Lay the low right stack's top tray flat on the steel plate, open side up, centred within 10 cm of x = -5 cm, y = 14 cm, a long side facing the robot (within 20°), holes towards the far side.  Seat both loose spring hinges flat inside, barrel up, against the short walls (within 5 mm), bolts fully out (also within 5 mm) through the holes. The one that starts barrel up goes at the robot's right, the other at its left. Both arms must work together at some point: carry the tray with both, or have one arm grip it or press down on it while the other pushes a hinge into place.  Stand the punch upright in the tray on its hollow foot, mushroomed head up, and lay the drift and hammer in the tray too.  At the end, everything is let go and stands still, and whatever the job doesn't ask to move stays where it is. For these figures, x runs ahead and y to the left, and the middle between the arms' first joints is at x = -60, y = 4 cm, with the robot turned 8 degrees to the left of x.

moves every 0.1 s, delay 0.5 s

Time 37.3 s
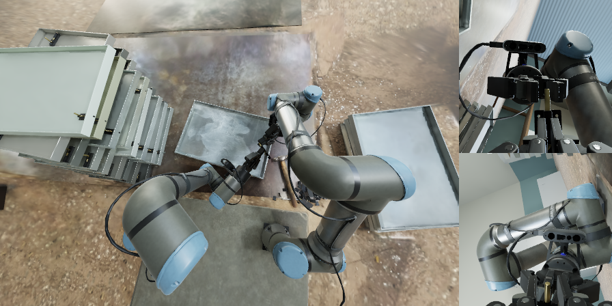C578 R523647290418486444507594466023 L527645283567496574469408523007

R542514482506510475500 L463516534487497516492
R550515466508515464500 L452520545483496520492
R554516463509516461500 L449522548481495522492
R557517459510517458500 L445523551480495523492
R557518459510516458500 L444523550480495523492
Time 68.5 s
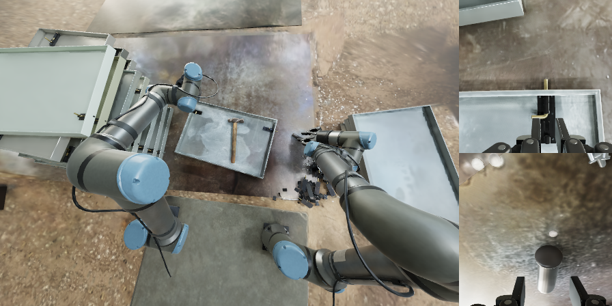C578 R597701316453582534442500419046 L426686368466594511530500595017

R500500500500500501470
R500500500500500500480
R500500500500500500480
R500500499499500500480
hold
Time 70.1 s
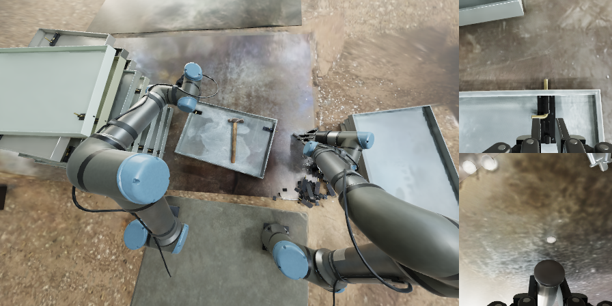C578 R597701315453582532443499418021 L426686368466594511530500595017

R443485497493487459490
R443485497493486460490
R443485498493486460490
R443484499494486460490
R443483500494487459490
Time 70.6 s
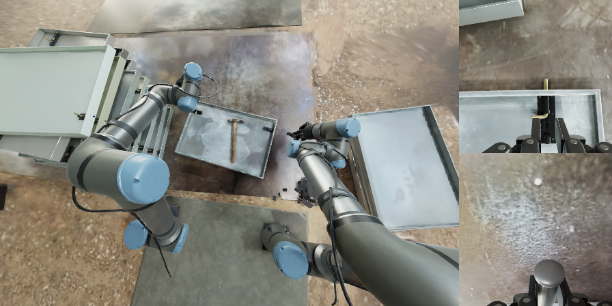C578 R581690315485596523456514411021 L426686368466594511530500595017

R442484499494487459490
R448490499494487462490
R453495499494488465490
R466505500496492477490
R472510500498495486490
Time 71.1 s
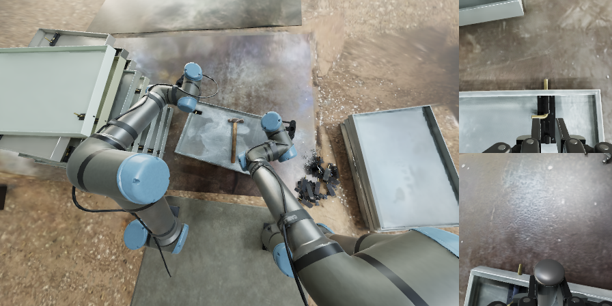C578 R556684314543589515490521403021 L426686368466594511530500595017

R481518499499498496490
R482522499
R486526500
R486528500
R491522500
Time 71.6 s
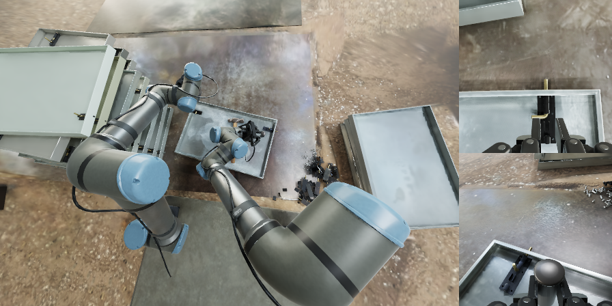C578 R535681314580557520516511402021 L426686368466594511530500595017

R495515500
R499506500
R500503500
hold
hold
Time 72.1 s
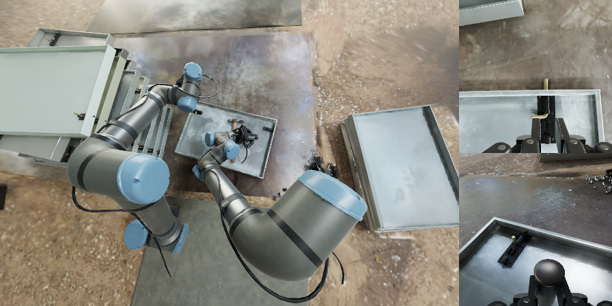C578 R528692313581555520518510402021 L426686368466594511530500595017

R500501499
R500502499
R500503499
R500503500
R500503500
R500503500
R500503500
R500502500
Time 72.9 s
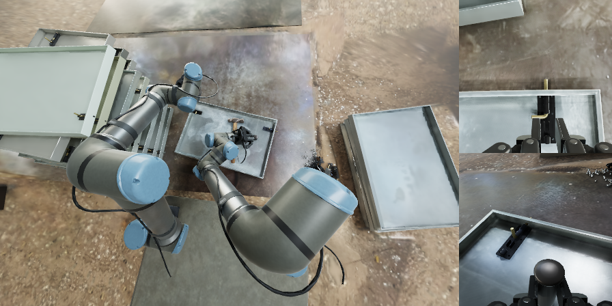C578 R527694313581555520517510402021 L426686368466594511530500595017

R500503499
R500500500
hold
R500499500
R500498500
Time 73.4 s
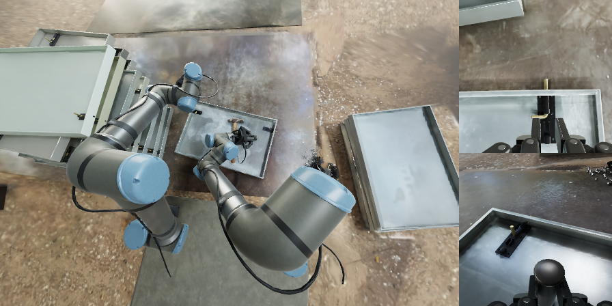C578 R527695314581555520517510402021 L426686368466594511530500595017

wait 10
R500501500
R500501500500500500524
R500500500500500500524 L500499500
R500501500500500500524 L500500500
R500501500500500500516
R493496498
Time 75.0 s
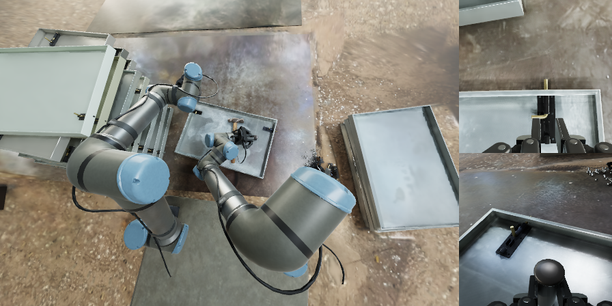C578 R527695314581555520517510402021 L426686368466594511530500595017

R487491496 L500499501
R480485495 L500500501
R479483495
R481475495
R485469496 L500500500
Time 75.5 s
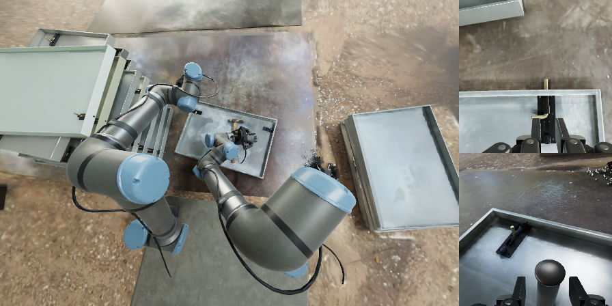C578 R527695314581555520517510402045 L426686368466594511530500595017

R492454497
R497446498 L500501500
R516449495500503503500 L506498493
R531460492500505507500 L513495487
R560477486500509511500 L527489472
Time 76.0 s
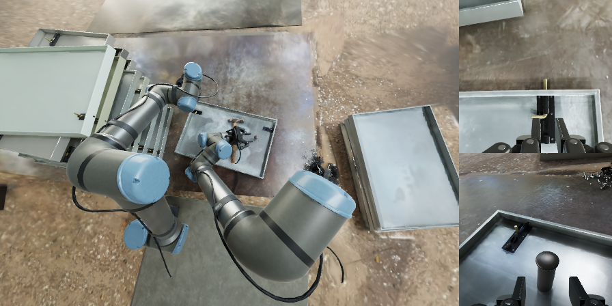C578 R519687312581555520517510402045 L426686369466594511530500595017

R576487483501511514500 L536484463
R589493481500512515500 L547484451
R588493481500512515500 L551485447500500499500
R588493481500512515500 L557491441500498497500
R588494481501513515500 L560495438500497495500
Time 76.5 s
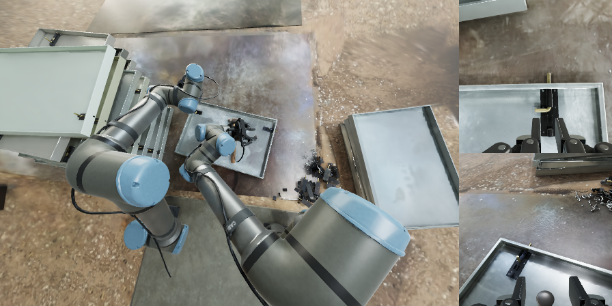C578 R525667309579560517513511401045 L429685365466594511530500595017

R588493481500512515500 L562499436500496494500
R588493481500512515500 L562500436499496494500
R587493481500512515500 L562501436499496495500
R587493482500513515500 L562501436499496495500
R587492483500512515500 L562501436499496495500
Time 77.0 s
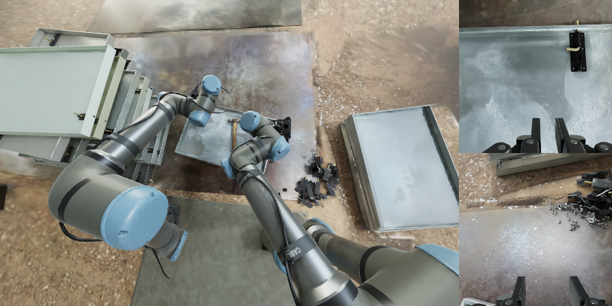C578 R564663301564576504491512401045 L452680342468594510529499596017

R587493483500512515500 L562501436499496494500
R578495484501511514500 L562501436499496495500
R569495486501510512500 L561501436499496495500
R549497490500507509500 L561501436499496495500
R535498493499505506500 L562502436499496494500
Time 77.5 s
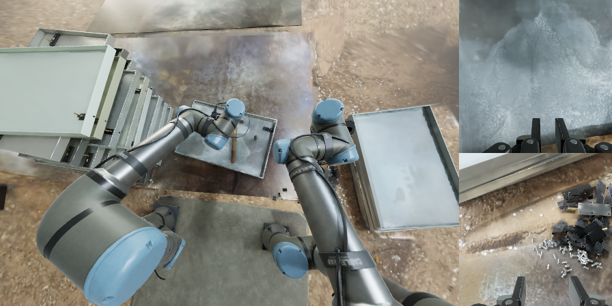C578 R605659293544590493469508405045 L480681313476597507523498597017

R515500497499502503500 L563502436499496494500
R506501499 L563502437499496494500
L562503437499496495500
L562503436499496495500
L562503436499496495500
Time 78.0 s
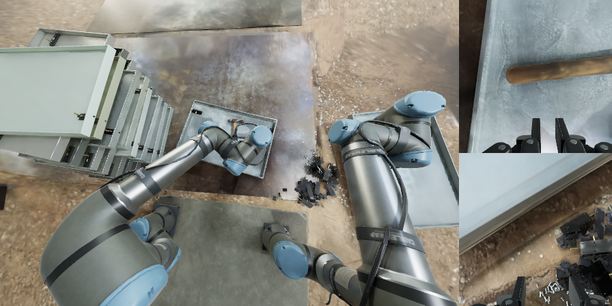C578 R636656286525596489454501411045 L508682284484599504516499599017

L562502436499496495500
L559504440499496495500
L556505442499496495500
L545511453500497496500
L536514462
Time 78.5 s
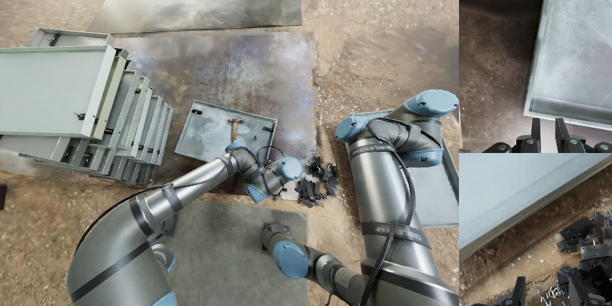C578 R639656286523597488453500412045 L537683254492600502510499600017

L527521472
L526523474
L520523480
L516519484
L508511492
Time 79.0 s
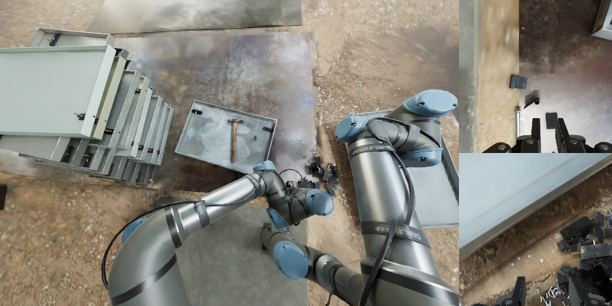C578 R639656286523597488453500412045 L562686229499600501504499600017

L504504496
hold
hold
hold
hold
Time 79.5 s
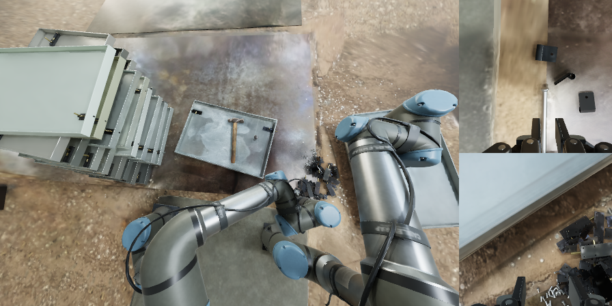C578 R639657286523597488453500412045 L571696219500600501504499600017

L502508501499501499500
L504517502
L504523502499502500500
L502524502
L501518502
L500514501
L499507501
L499504501
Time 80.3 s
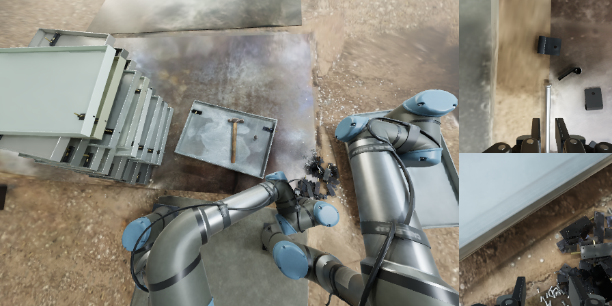C578 R639657286523597488453500412045 L573700219500600500505500600017

hold
hold
hold
L500502500
L500503500
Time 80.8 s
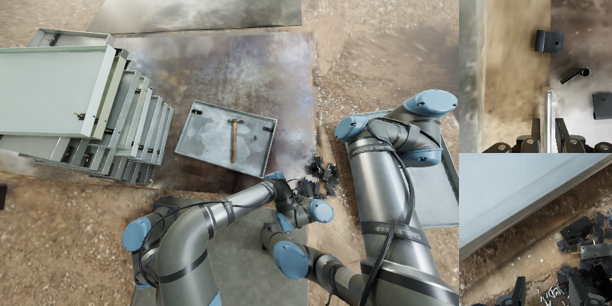C578 R639657286523597488453500412045 L573706219500600500506500600017

L500503500
L500502500
L500500500
hold
L500499500
hold
L500499500500500500482
L500499500500500500482
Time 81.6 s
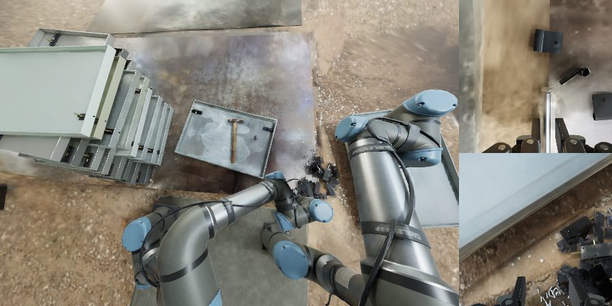C578 R639657286523597488453500412045 L573706219500600500506500600017

L500499500500500500483
L500499500500500500493
L500499500500500500493
L501499500500500500493
hold
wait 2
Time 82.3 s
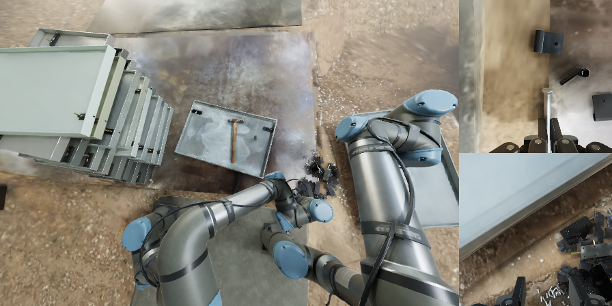C578 R639657286523597488453500412045 L573706219500600500506500600006

hold
L495498500
L490495500
L488483501
L491473501
L489462505
L486458508
L476466522
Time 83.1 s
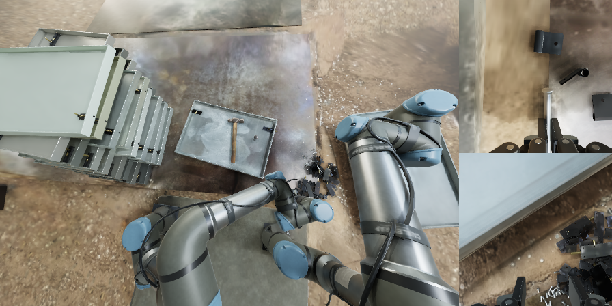C578 R639657286523597488453500412045 L572706219500600500506500600006

L468479533
L459492547
L457495552
L454499555
L454499555
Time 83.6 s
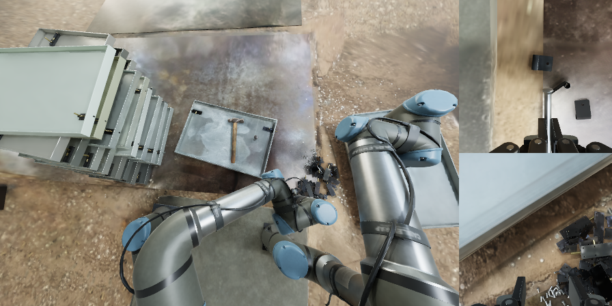C578 R639657286523597488453500412045 L567692222500600500506500600006

L454499555
L454498555
L454499554
L454499554
L456501552
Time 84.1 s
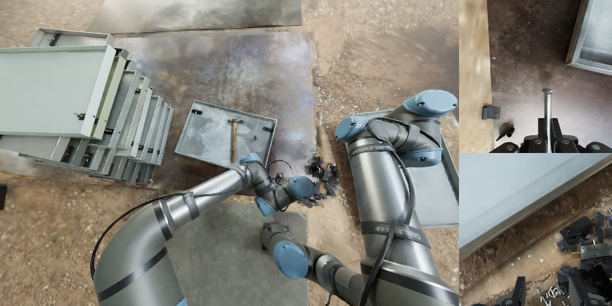C578 R639657286523597488453500412045 L548689243499600500506500600006

L457502550
L469510536
L479516525
L490525511
L493531507
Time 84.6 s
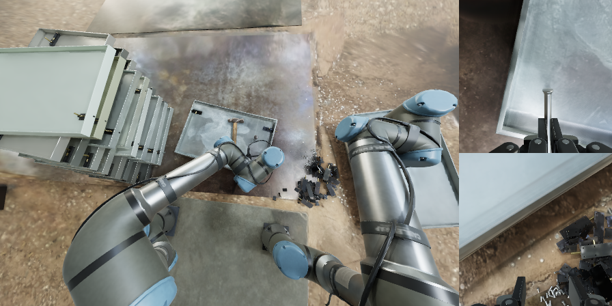C578 R639657286523597488453500412045 L527689269499600500506500600006

L497531501
L498527501
L499518499
L499512499
L499506499
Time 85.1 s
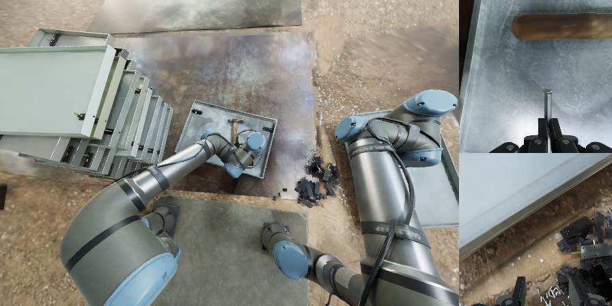C578 R639657286523597488453500412045 L516696282500600500506500600006

L499503499
hold
hold
hold
L500501500500500500515
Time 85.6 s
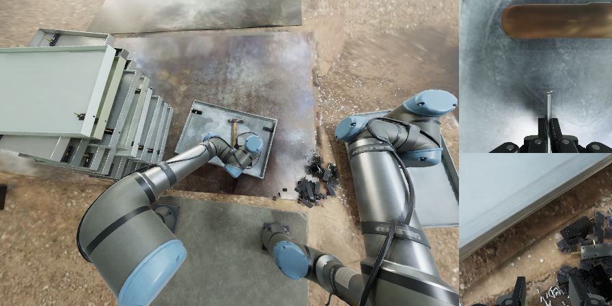C578 R639657286523597488453500412045 L516705283500600500506500600006

L500500500500500500515
L500500500500500500515
L500500500500500500507
L500492500
L500484500
L501469500
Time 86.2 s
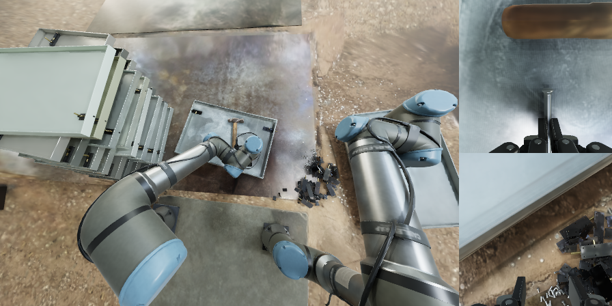C578 R639657286523597488453500412045 L515705283500600500506500600010

L502461501
L498449502
L493443501
L477445502
L463453502
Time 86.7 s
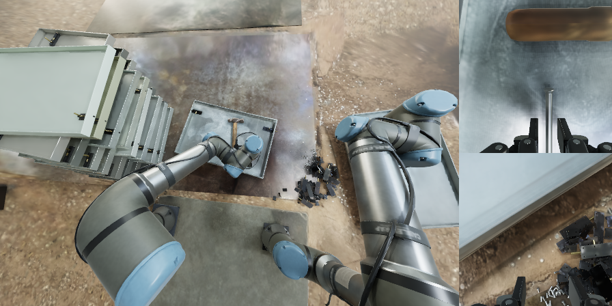C578 R639657286523597488453500412045 L515703282499600499506501600021

L442467503
L431474503
L423480503
L423480503
L430482502
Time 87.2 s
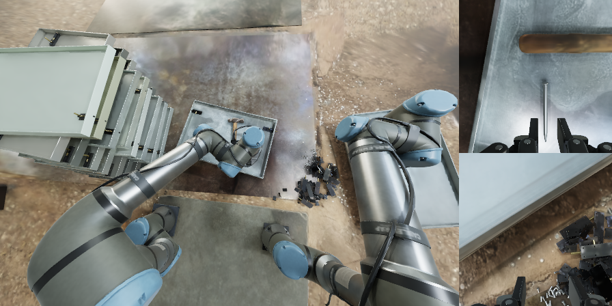C578 R639657286523597488453500412045 L510681283499600500506500600021

L438484502
L456488502
L469491502
L486495501
L494498500
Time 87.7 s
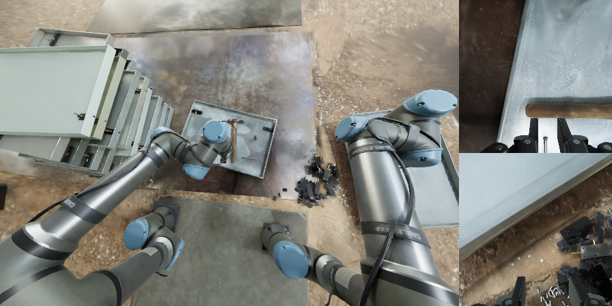C578 R639657286523597488453500412045 L478670284500600500506500600021

hold
hold
hold
hold
hold
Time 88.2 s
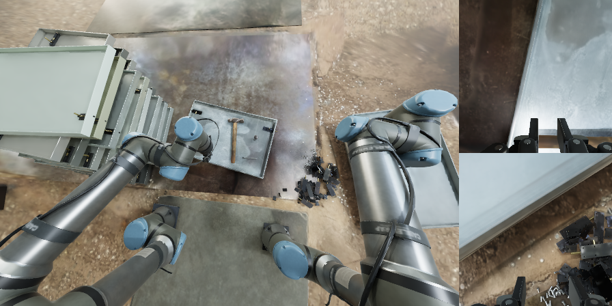C578 R639657286523597488453500412045 L462666285500600500506500600021

hold
hold
hold
hold
hold
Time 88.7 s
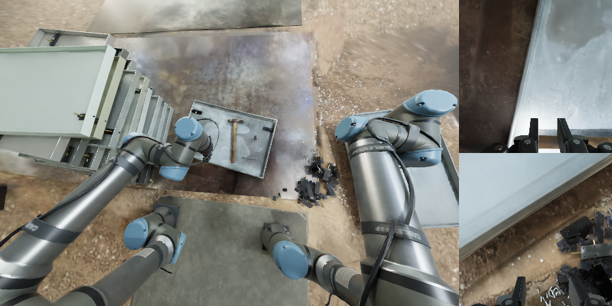C578 R639657286523597488453500412045 L462666285500600500506500600021

hold
hold
hold
hold
hold
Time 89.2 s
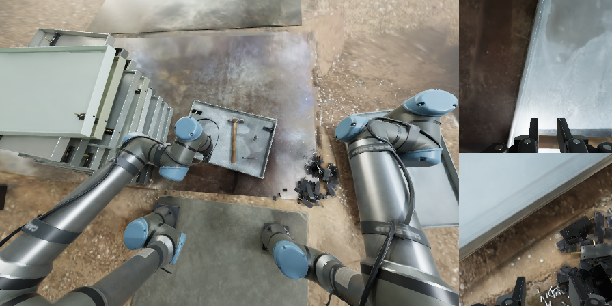C578 R639657286523597488453500412045 L462666285500600500506500600021

done
